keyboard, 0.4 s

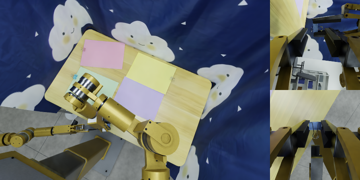R -145 790 -8, 13 97 -21, 9 -23 -97, 22. L -209 797 -18, 100 0 8, -2 -99 15, 32. Camera 893, 1 97 24, 100 -1 0

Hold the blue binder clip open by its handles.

R> a3 s1 e1 x5 L> z2
